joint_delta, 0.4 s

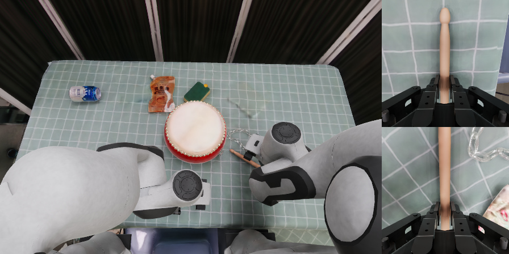R joints 4 4 -22 -169 -39 167 -81, 282 -329 21, -9 -14 -99, 83 -55 0, 15. L joints -18 6 -30 -166 32 164 -29, 187 5 21, 1 12 -99, -100 9 0, 14. Camera 120 -35 856, 37 -2 -93, -1 -100 1

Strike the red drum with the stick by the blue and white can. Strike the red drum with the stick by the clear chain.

R501388506475541411458526 L515413425475277467658537
